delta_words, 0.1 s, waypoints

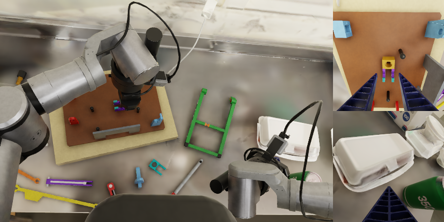R 470 807 133, 71 57 40, 68 -41 -61, 0. L -16 784 300, 0 100 1, 25 1 -97, 45. Camera 878, 13 94 32, 99 -14 0

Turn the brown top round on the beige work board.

R left 1 tipaway 0 L right 5 down 2 away 1 cw 1 open 1
